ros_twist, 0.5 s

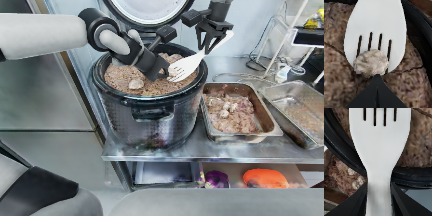R 575 -81 330, -5 16 -99, 88 47 3, 30. L 498 47 282, 40 -58 -71, -82 -57 0, 0. Base. Camera 65 61 571, 70 0 -71, 0 -100 0

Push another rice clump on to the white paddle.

right_twist: {linear: {x: -0.002, y: -0.011, z: 0.001}, angular: {x: 0.10, y: 0.05, z: -0.08}}
right_gripper: {position: 0.019}
left_twist: {linear: {x: -0.034, y: 0.058, z: 0.042}, angular: {x: 0.09, y: 0.05, z: -0.05}}
left_gripper: {position: 0.000}
cmd_vel: {linear: {x: 0.000, y: 0.000}, angular: {z: -0.007}}
